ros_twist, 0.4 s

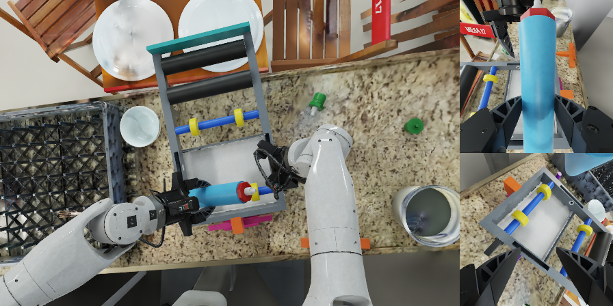R 449 -199 190, -12 44 -89, 62 73 29, 64. L 366 -53 241, 12 -58 -80, -98 -21 0, 52. Camera 476 -204 1101, 0 12 -99, 1 -99 -12

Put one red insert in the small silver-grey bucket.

right_twist: {linear: {x: -0.072, y: 0.021, z: 0.186}, angular: {x: 0.55, y: 0.82, z: -0.80}}
right_gripper: {position: 0.064}
left_twist: {linear: {x: 0.000, y: 0.000, z: 0.000}, angular: {x: 0.00, y: 0.00, z: 0.00}}
left_gripper: {position: 0.011}
